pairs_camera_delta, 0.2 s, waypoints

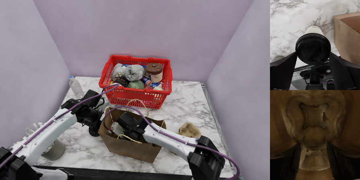R -17 287 735, -32 50 81, 27 -77 58, 61. L -212 197 726, 12 40 91, 91 32 -27, 77. Camera 833, 1 -65 -76

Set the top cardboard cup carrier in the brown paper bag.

R: position x=-1 y=+14 z=+19 rotation rx=+0.1 ry=+0.9 rz=-0.8 grip=-4 | L: position x=+0 y=+0 z=+0 rotation rx=+0.0 ry=+0.0 rz=+0.0 grip=-3
